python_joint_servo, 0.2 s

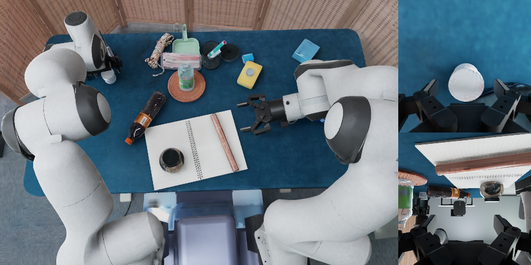R joints -25 19 11 -141 66 106 -24, 401 -136 132, -3 94 -34, -100 -3 0, 85. L joints 18 42 -8 -97 8 138 131, 663 378 48, 0 0 -100, -17 99 0, 84. Camera 19 35 1126, 32 -2 -95, -6 -100 0
right.servo_j([-0.437, 0.324, 0.184, -2.467, 1.154, 1.846, -0.412])
right.gripper.move(0.085)
left.servo_j([0.308, 0.728, -0.135, -1.684, 0.134, 2.401, 2.294])
left.gripper.move(0.084)

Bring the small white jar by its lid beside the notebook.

right.servo_j([-0.437, 0.323, 0.184, -2.467, 1.154, 1.846, -0.412])
left.servo_j([0.309, 0.721, -0.135, -1.689, 0.134, 2.400, 2.293])
